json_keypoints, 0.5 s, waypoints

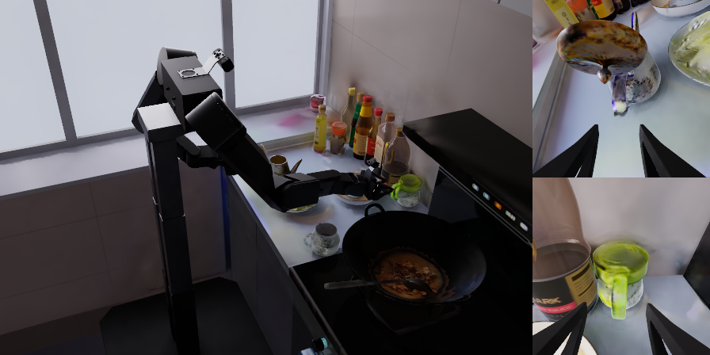R 769 -117 93, 97 -9 -24, -9 -100 -1, 56. L 357 208 89, 88 5 -47, -13 -93 -35, 40. Base. Camera -251 -1466 1246, 31 76 -56, 93 -38 0
{"right": {"points": [653.4, -106.2, 122.0, 772.8, -78.5, 93.3, 766.0, -154.5, 92.8]}, "left": {"points": [251.0, 202.3, 145.7, 352.6, 180.7, 78.7, 360.7, 235.9, 99.5]}, "base": [0.0, 0.0, 0.000]}

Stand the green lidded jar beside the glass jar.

{"right": {"points": [688.1, -109.3, 113.9, 806.8, -95.5, 85.1, 801.0, -148.4, 85.0]}, "left": {"points": [251.1, 200.9, 145.4, 352.9, 180.7, 78.1, 360.5, 236.4, 99.8]}}
